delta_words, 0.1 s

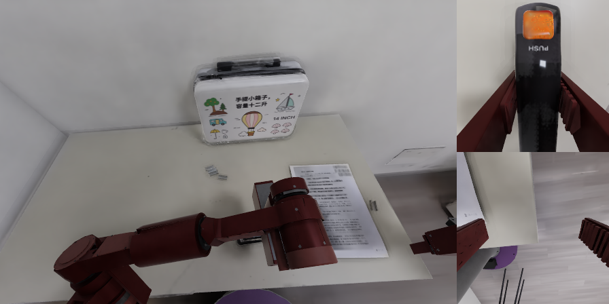R 483 519 56, 1 100 0, 100 -1 -5, 92. L 72 544 104, -1 100 0, 14 0 -99, 29. Camera 588, -4 82 57, 100 5 0

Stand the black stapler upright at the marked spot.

R right 0 tipaway 0 L left 1 down 4 near 2 tipaway 0 close 14
